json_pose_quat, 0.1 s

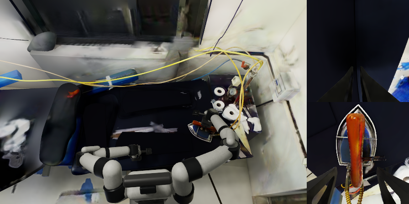R 424 -416 157, 0 1 -100, 90 -43 0, 68. L 252 98 24, 0 0 -100, -100 -5 0, 12. Camera -97 -33 1386, 51 -1 -86, -7 -100 -2
{"right": {"position": [0.424, -0.416, 0.157], "rotation": [0.002, -0.846, -0.533, -0.003], "gripper": 0.068}, "left": {"position": [0.252, 0.098, 0.024], "rotation": [0.001, -0.723, 0.690, -0.002], "gripper": 0.012}}

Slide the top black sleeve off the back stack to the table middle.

{"right": {"position": [0.424, -0.416, 0.158], "gripper": 0.070}, "left": {"rotation": [0.001, -0.723, 0.691, -0.002], "gripper": 0.030}}
